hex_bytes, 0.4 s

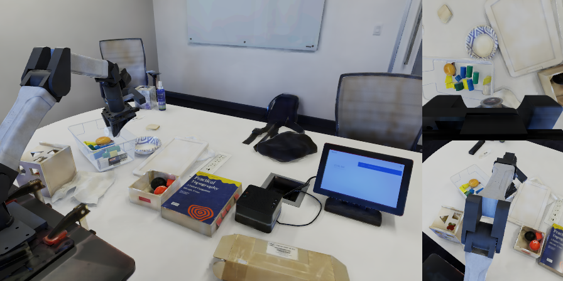R -387 433 956, -2 96 27, 66 22 -72, 39. Camera 615, 0 44 90, 100 0 0

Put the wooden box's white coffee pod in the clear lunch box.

78F54A91689D8AD7049D7
